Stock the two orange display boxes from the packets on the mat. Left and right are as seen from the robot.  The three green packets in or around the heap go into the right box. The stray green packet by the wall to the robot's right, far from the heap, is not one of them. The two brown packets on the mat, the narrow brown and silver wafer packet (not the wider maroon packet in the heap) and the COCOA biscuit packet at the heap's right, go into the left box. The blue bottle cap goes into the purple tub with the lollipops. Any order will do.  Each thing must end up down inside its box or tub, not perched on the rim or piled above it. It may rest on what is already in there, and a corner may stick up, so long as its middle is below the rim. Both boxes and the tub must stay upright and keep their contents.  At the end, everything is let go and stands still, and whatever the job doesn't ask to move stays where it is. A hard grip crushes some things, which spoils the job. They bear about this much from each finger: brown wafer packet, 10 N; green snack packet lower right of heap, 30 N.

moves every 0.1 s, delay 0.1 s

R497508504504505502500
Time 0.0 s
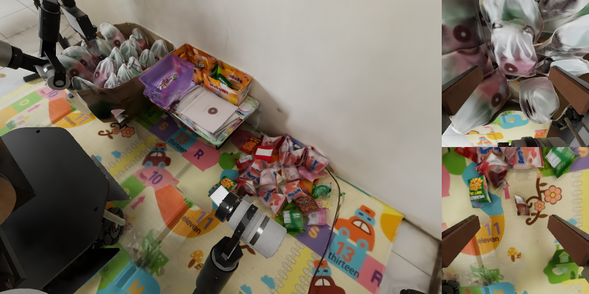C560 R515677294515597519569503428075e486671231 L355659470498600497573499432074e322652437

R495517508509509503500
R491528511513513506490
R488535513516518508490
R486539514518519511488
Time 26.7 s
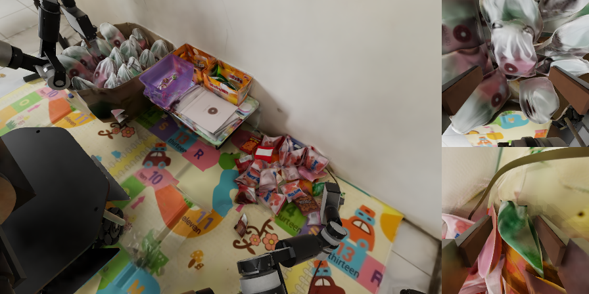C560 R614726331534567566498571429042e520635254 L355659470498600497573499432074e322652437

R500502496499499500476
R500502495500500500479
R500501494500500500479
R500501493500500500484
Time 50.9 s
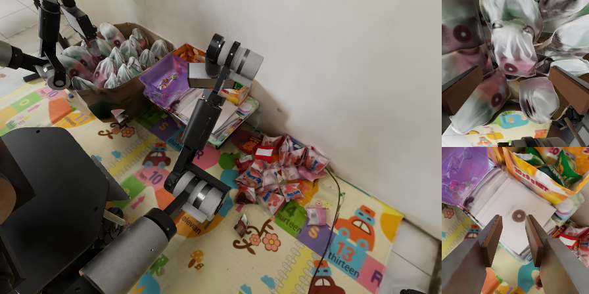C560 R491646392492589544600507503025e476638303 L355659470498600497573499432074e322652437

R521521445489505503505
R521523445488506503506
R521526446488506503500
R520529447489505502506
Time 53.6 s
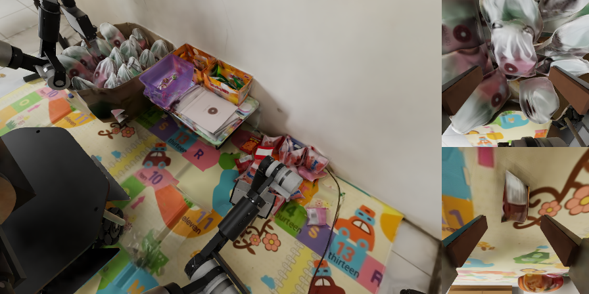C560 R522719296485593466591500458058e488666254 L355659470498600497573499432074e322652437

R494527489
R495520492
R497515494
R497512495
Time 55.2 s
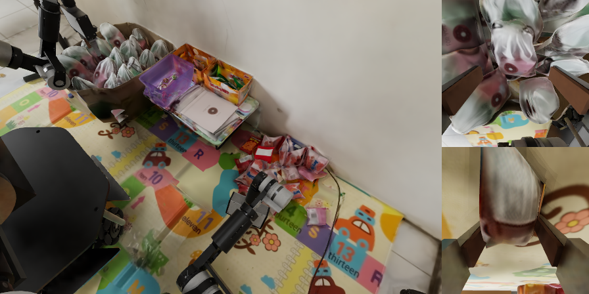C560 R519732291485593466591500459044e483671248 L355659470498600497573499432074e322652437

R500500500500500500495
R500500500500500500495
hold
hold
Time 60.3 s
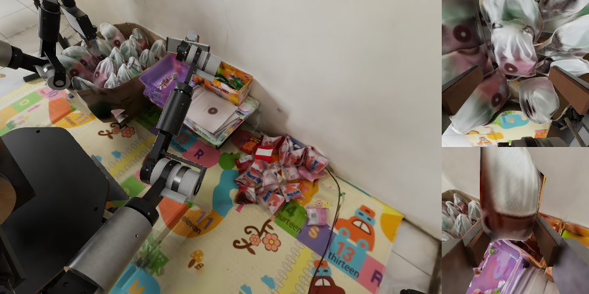C560 R469638452497551586598518493039e457634312 L355659470498600497573499432074e322652437

R475503554510499498500
R483518534504499498500
R491533514
R497534506498500500500
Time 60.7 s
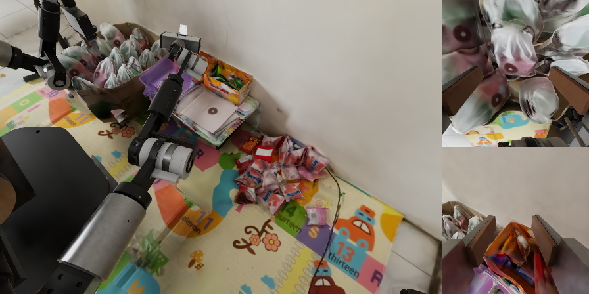C560 R461644471497541591599515496039e453623318 L355659470498600497573499432074e322652437

R498533500496500501500
R500528499
R500523499
R500512499
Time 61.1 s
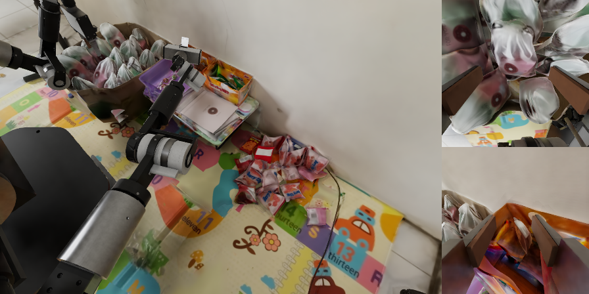C560 R460657471497544590599516496039e453621319 L355659470498600497573499432074e322652437

R500503500
hold
hold
hold
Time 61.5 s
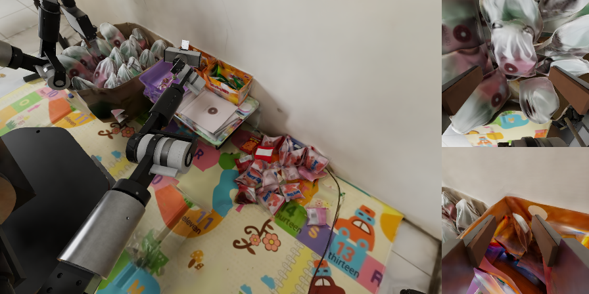C560 R460659471497544590599516496039e453621319 L355659470498600497573499432074e322652437

R500500500500500500514
R500500500500500500513
hold
hold
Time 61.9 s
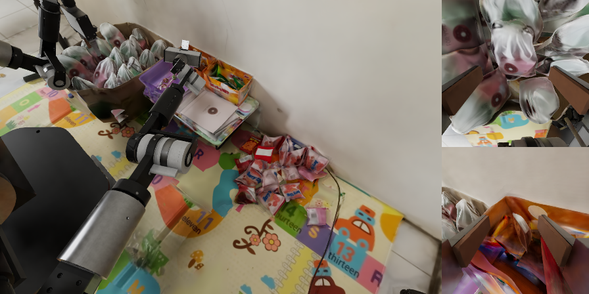C560 R460659471497544590599516496052e453622319 L355659470498600497573499432074e322652437

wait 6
R500489492
R501478483
R503469472
R503459464
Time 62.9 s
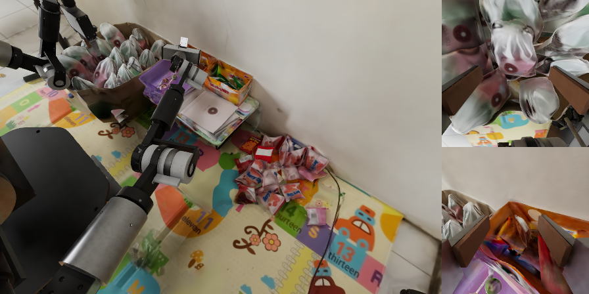C560 R460651465497544590599516496052e454630315 L355659470498600497573499432074e322652437

R507468453498499508500
R509478444496497517500
R513488441495496522505e526524475
R515495440493496524505e529520474
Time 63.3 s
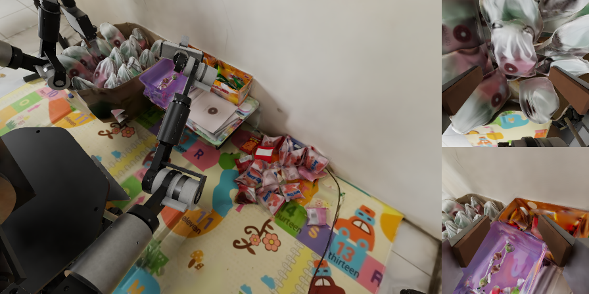C560 R462639443485547587594534498054e459643305 L355659470498600497573499432074e322652437

R516497440491496524505
R515496440492496525500
R515496440491496525505
R515497440490496525500
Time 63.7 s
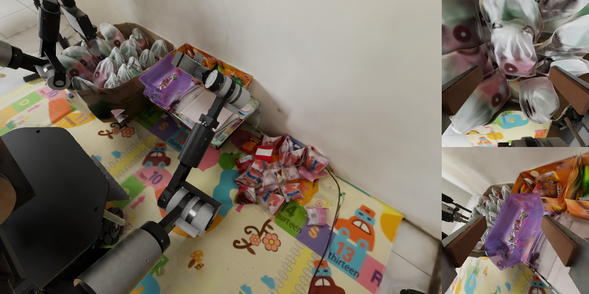C560 R468637416460548578574567498061e469650295 L355659470498600497573499432074e322652437

R515496440491496524500
R515496440490495524500
R515497443490495523506
R514497446490496522506
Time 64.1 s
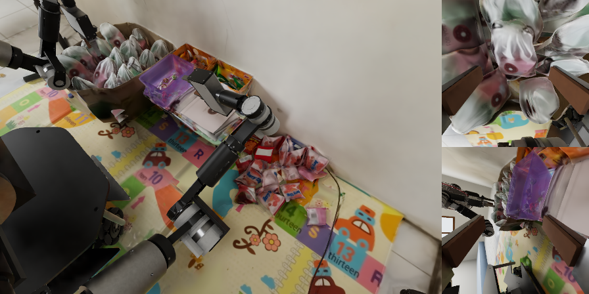C560 R473635389436540566545589489065e476654288 L355659470498600497573499432074e322652437

R510498459492497516500
R508498472495498511500
R504499486498499506500
R501500497
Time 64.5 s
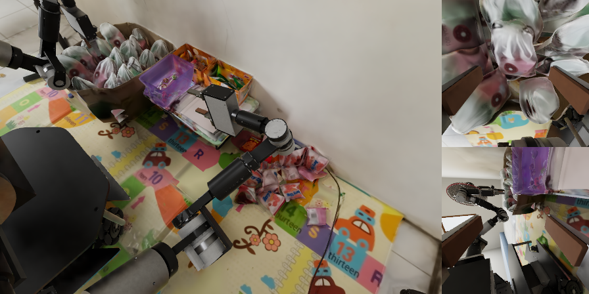C560 R477634373426531559525595481068e479656283 L355659470498600497573499432074e321652437

hold
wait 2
L497495502503505502500
L494491504506510504500
L490486507510514507500
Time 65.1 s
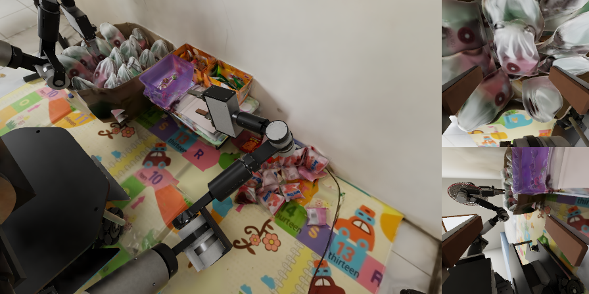C560 R477634372426531559524595481068e479656283 L354658470496600500569503428074e320651439

L486482510513517509500
L483483515516516512500
L481485517518514515500
L480486519519511516500
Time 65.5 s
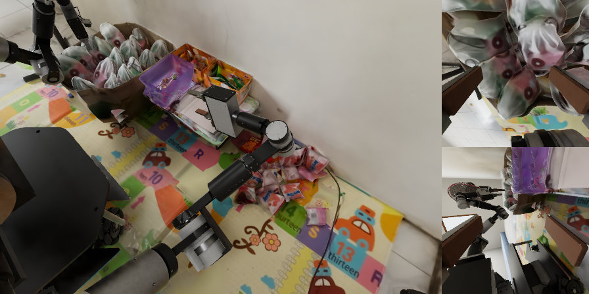C560 R477634372426531559524595481068e479656283 L348651475482595524547530417074e313647447

L479488521520509516500
L479489520520508516494
L480490520519507517494
L484492516515505514500
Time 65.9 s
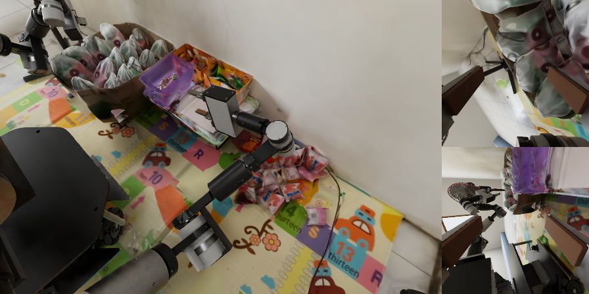C560 R477634372426531559524595481068e479656283 L339645484465577554524563426071e302641457

L487493513512504511500
L493496507506502506500
L498499501
hold
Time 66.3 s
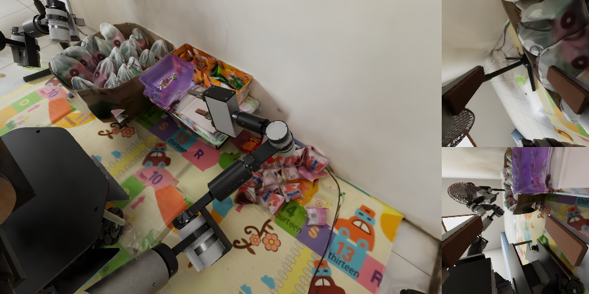C560 R477634372426531559524595481068e479656283 L334643488459563566512575435070e296637462

hold
L489497507502499501500
L478493514503498503500
L465490522504496507500
L455488527504494509500
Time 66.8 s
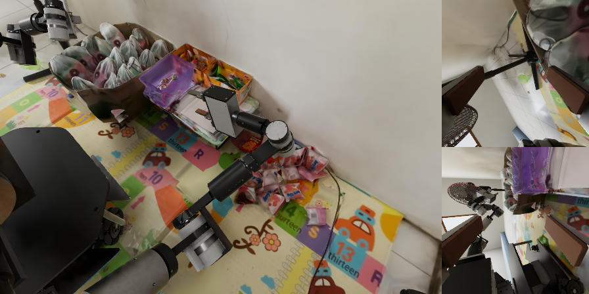C560 R477634372426531559524595481068e479656283 L327641493455559567510578438070e290636463

L447499517495494513495e464497504
L442511507487495517495e463503499
L444521499483496515500
L445525493480497513500
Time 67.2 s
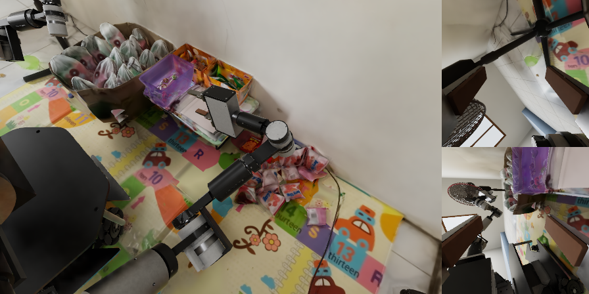C560 R477634372426531559524595481068e479656283 L304642498438555556499571429066e273633465

L445527490479498511500
L446529489479498510500
L448532488478499508500
L450533487478499506500
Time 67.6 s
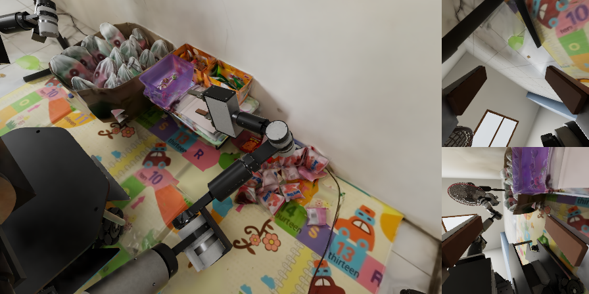C560 R477634372426531559524595481068e479656283 L280655494428559535492543410066e255635461

L453536484478499504495
L456540482478500501495
L464545480479500496500e461495483
L471548477479499493500e465497481
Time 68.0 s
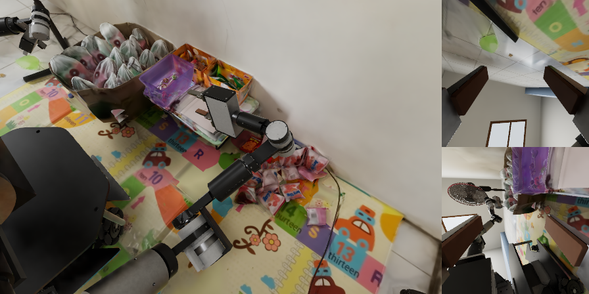C560 R477634372426531559524595481068e479656283 L261673487427567513491510401062e237635454

L484551476483499486500
L497555474486498480500
L508548476490497476500
L515542480495495473500
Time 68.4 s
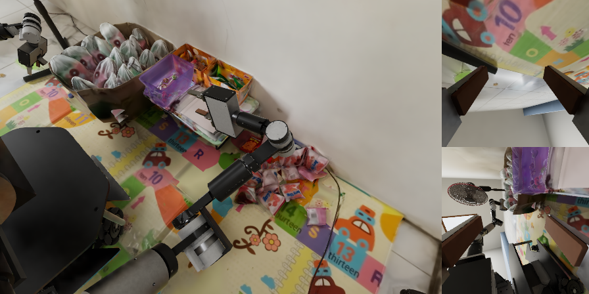C560 R477634372426531559524595481068e479656283 L258696477447585494491488401062e223637442

L516533485498495472500e478527448
L517525488501495472500e484530443
L515517493503493472495
L512510497503493472495
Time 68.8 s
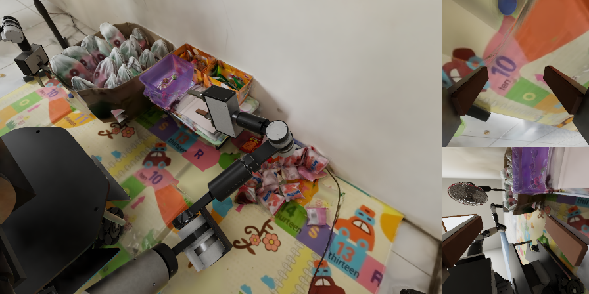C560 R477634372426531559524595481068e479656283 L266709472490599492493491401061e215647420

L509504500504493474500
L507500502504493475500
L505499502503495481500e509519465
L502499501502496488500e511515477
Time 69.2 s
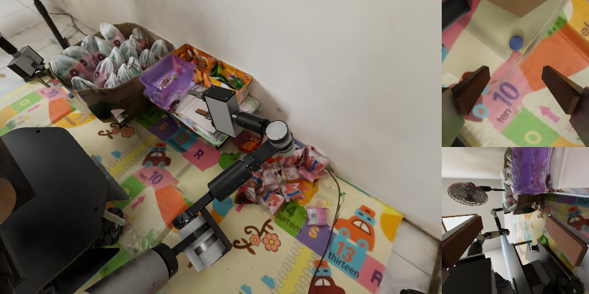C560 R477634372426531559524595481068e479656283 L270710473530595499501499400058e213655400

L502499501501498493500
hold
hold
hold
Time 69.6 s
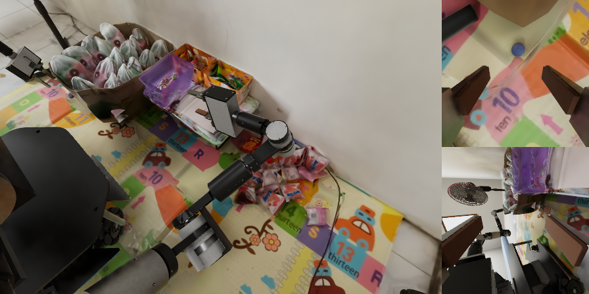C560 R477634372426531559524595481068e479656283 L271710473538593501503500400058e216659394

hold
L508513499500500498495
L516526498500500496495
L519532496500500495493
L521535496500500494494
L518529497500500496500e521516491
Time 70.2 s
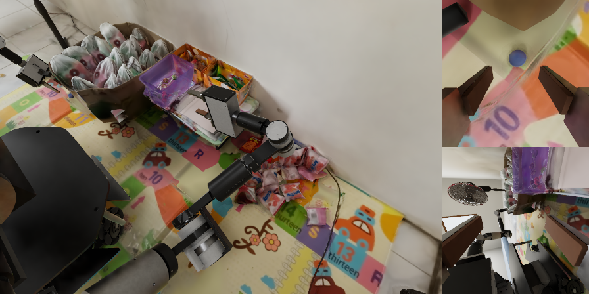C560 R477634372426531559524595481068e479656283 L278721472544590501503500400051e220663391

L514523498e519513494
L511518500
L508514500
L504507500500500499495
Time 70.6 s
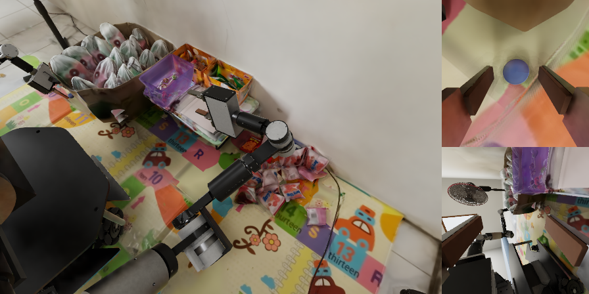C560 R477634372426531559524595481068e479656283 L283731472546589502503500400050e227668389

L501502500500500499495
L500501500500500500489
L500500500500500500489
L500500500500500500489
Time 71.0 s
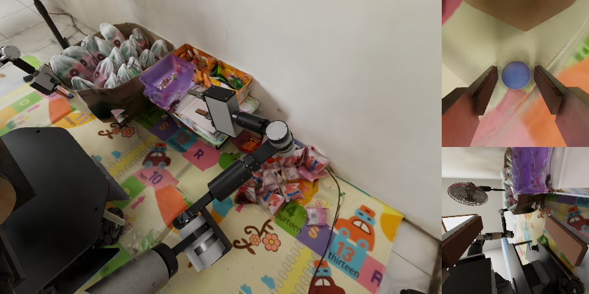C560 R477634372426531559524595481068e479656283 L284732472546589502503500400039e228668389

L500500500500500500489
L494489500500500500489e501500499
L488478500500500501489e497498499
L481465502500500504489
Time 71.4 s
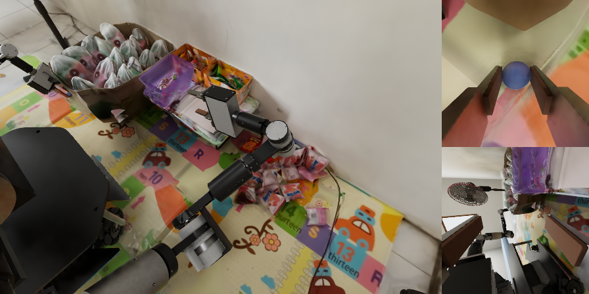C560 R477634372426531559524595481068e479656283 L282729471546589501503500400030e227668389

L474456503500500507495
L476462504501500506495
L480469504501500505495
L490484502500500503505e499497506
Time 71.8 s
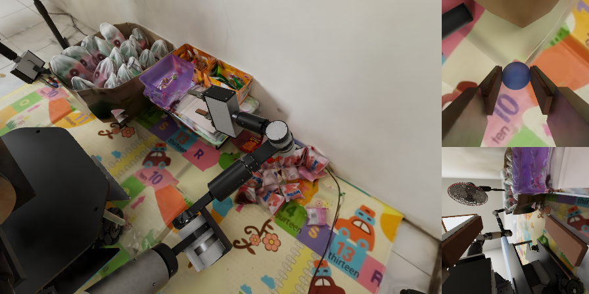C560 R477634372426531559524595481068e479656283 L272712472538592501503500400030e221663392

L498497501e504503502
hold
hold
hold
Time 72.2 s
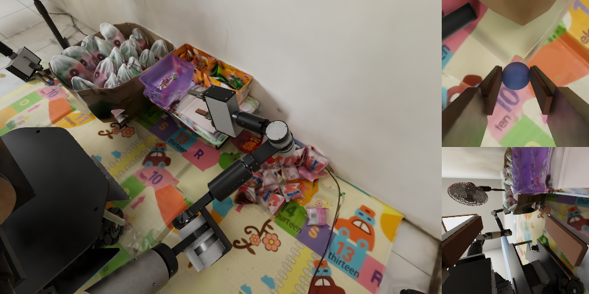C560 R477634372426531559524595481068e479656283 L271710473537593501503500400030e220662395

L498500493496501506500
L496501486493502512500
L493500482490503518500
L490499477487503523500
L487492485490505526500e507490542
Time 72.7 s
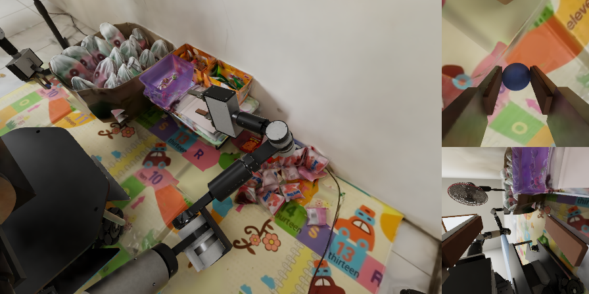C560 R477634372426531559524595481068e479656283 L268710465515598487501486401030e219659404

L484486492492506528500e512490545
L484478503497506529500
L481472512501507529500
L482464524505507528500
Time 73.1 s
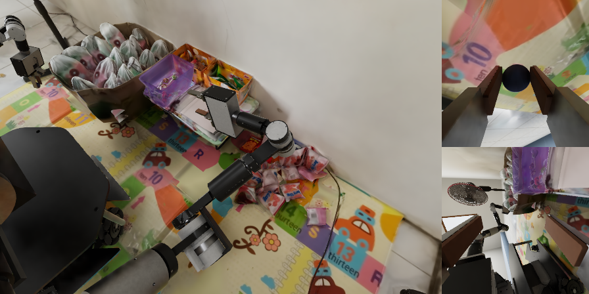C560 R477634372426531559524595481069e479656283 L260703462469593478502477403030e223653423

L485457533509507527500
L495453538515506522500e521482539
L504452541518505518500e523483535
L518454538521503512500
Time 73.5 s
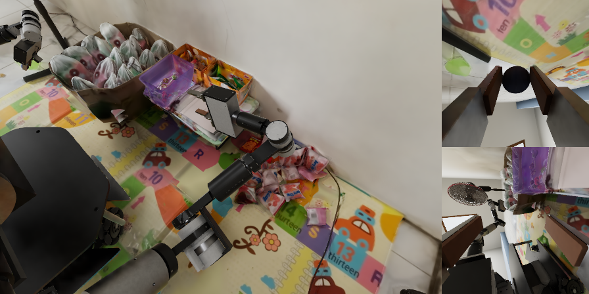C560 R477634372426531559524595481069e479656283 L255684477435576497498494400030e231644442

L530455535523501507500
L539459528523500502500
L546462524524500498500
L550464520524500495500
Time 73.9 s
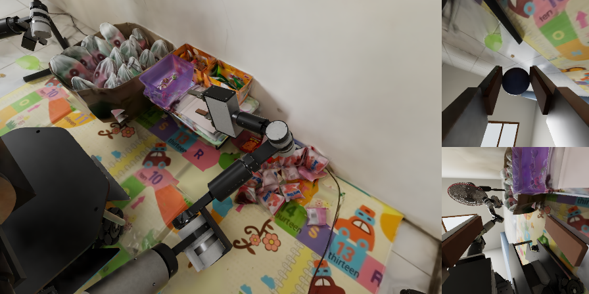C560 R477634372426531559524595481069e479656283 L268665491428565523497529404030e245639454

L552466517523500493500
L553467514522501492500
L554467511522501492500
L554466509521502493500
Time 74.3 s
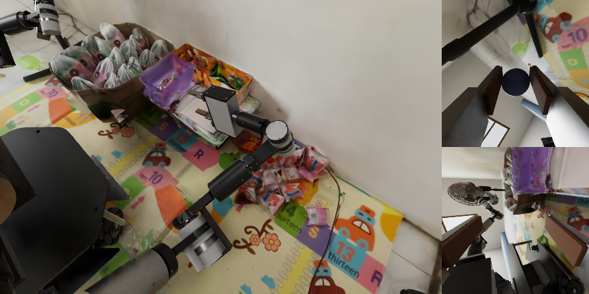C560 R477634372426531559524595481069e479656283 L291649498434560546501561421029e264637462

L554465508521503495500
L553464505520504497500
L553463503518505498500
L554465499515506500500
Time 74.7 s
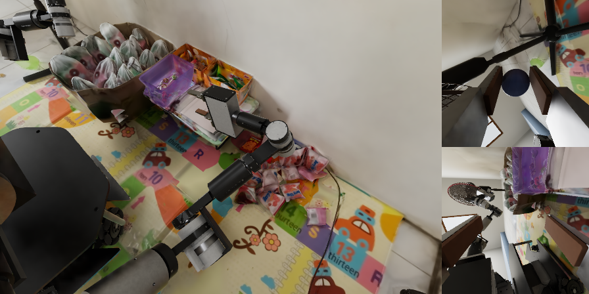C560 R477634372426531559524595481069e479656283 L315634501441546566502583444029e284632466

L555468496513507501500e549491497
L557474492507507502500e553496490
L559481487500506503500
L560490483492507503500
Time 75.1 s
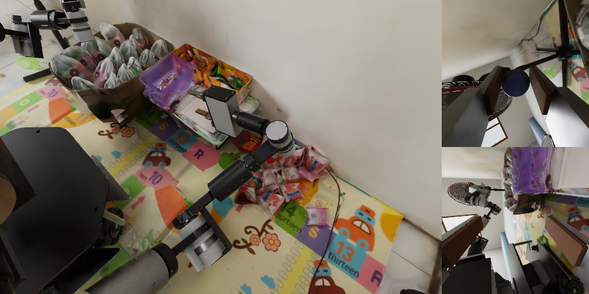C560 R477634372426531559524595481069e479656283 L339622498447535577494590456029e306627464

L560497480487508503500
L558505477481509501500e553502470
L557512474476509500500e551504465
L556518471475510498500
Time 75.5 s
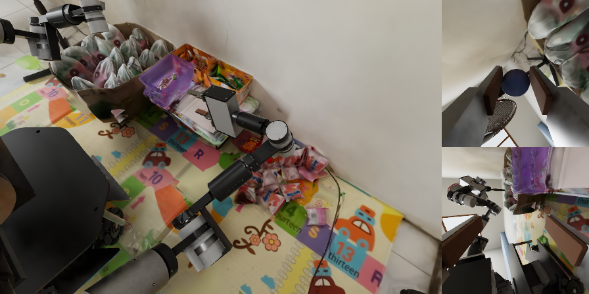C560 R477634372426531559524595481069e479656283 L366622490455552573484576437029e329624455

L555518470474511496500
L553518469473512496500
L552518468474513495500
L552517466475513493500
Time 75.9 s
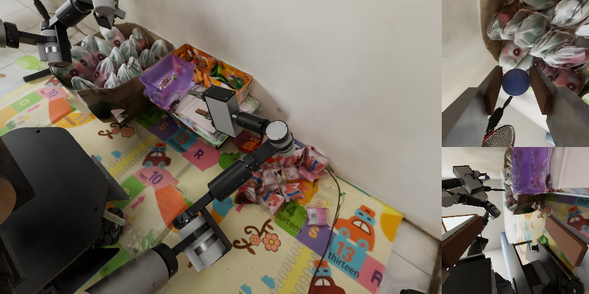C560 R477634372426531559524595481069e479656283 L390631476471580552474546415029e346622442

L551516464476513492500
L550514463478513491500
L550513463479513490500e513487490
L549511462480512490500e510487494
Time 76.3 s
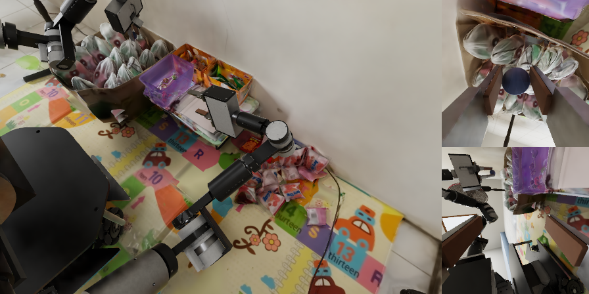C560 R477634372426531559524595481069e479656283 L413638461491597524460518410029e355618433

L548508462482511489500
L546506461484511489500
L543504462486510490500
L532503472490507492500e502493501
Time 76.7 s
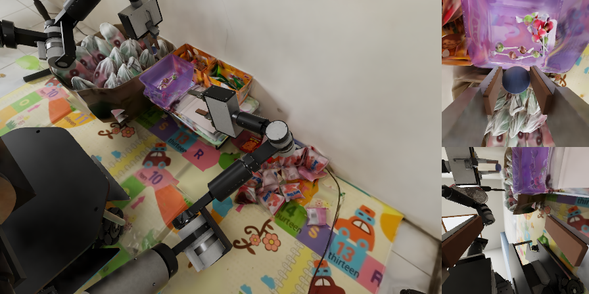C560 R477634372426531559524595481069e479656283 L435642444510599497446503416030e360614429

L522502480493504494500e498494507
L509501492497502498500
hold
hold
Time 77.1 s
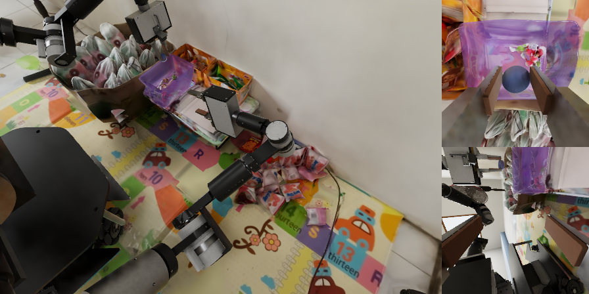C560 R477634372426531559524595481069e479656283 L443642437516598488441500419030e360612429

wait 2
L501511500
L502522500
L501535500
L502545499e486522507
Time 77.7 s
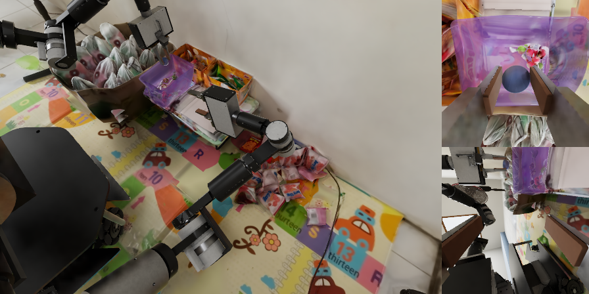C560 R477634372426531559524595481069e479656283 L444649437517598488441500419030e359616429

L502550499e485521509
L500551501500499500500
L500543500
L500535499
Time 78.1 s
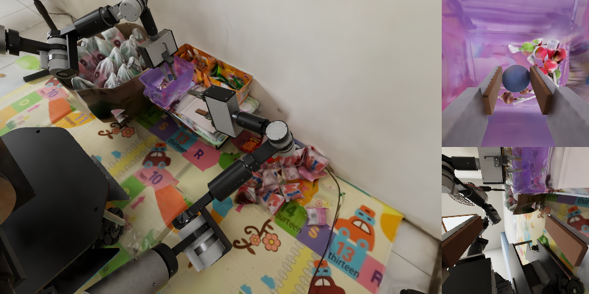C560 R477634372426531559524595481069e479656283 L445670436518598488441500419030e354624430

L500525499e493506506
L499519500e493502509
L498510502500500500514
L499502500500500500514
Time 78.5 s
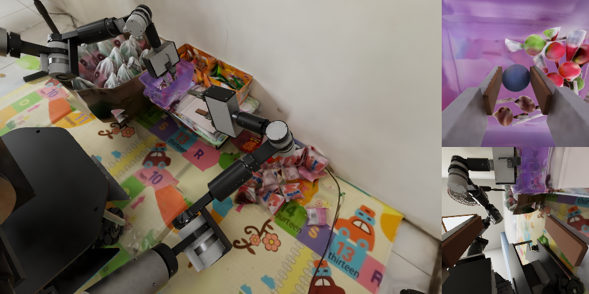C560 R477634372426531559524595481069e479656283 L445680436517598488441500419034e352628431

L500500500500500500505
hold
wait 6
L500488500
L500476500
